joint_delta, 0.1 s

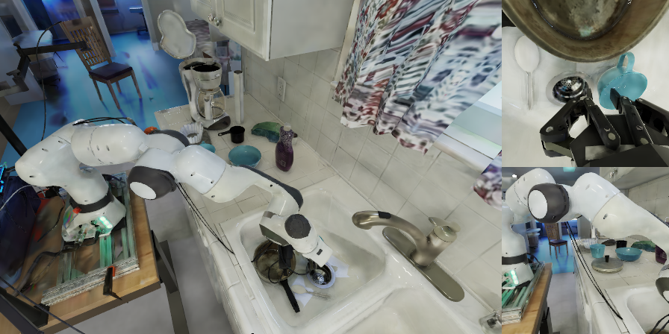R joints -39 72 4 -61 25 147 -30, 684 -447 -146, 39 6 -92, 39 89 23, 35. Camera 276 -752 739, 31 66 -68, 91 -42 0

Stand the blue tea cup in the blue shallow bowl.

R505526498539496493508465
